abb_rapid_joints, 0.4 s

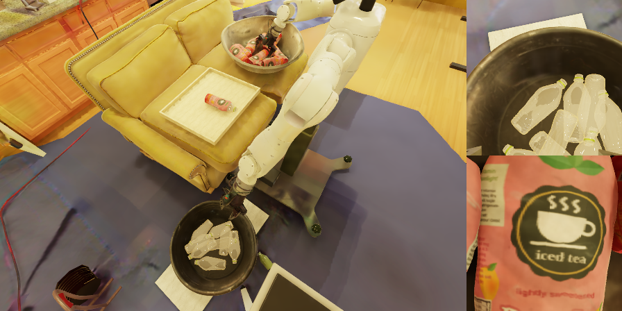R joints -58 -22 44 -94 -2 22 53, 478 -327 255, 37 17 -91, 92 -19 34, 84. L joints 74 14 -2 -89 -152 -12 14, 129 726 195, 16 51 -84, 93 -36 -4, 55. Camera -50 938 1127, 28 -44 -85, -86 -50 -2
T_ROB_R: MoveAbsJ [-57.9,-22.1,44.5,-94.2,-2.0,22.3,52.7], vmax, fine, tool0;
T_ROB_R: g_MoveTo 84.1;
T_ROB_L: MoveAbsJ [74.0,13.6,-1.9,-88.9,-151.7,-11.6,14.1], vmax, fine, tool0;
T_ROB_L: g_MoveTo 55.1;

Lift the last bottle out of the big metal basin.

T_ROB_R: MoveAbsJ [-45.1,-29.3,41.0,-86.0,-12.4,23.1,65.7], vmax, fine, tool0;
T_ROB_R: g_MoveTo 85.0;
T_ROB_L: g_MoveTo 56.4;
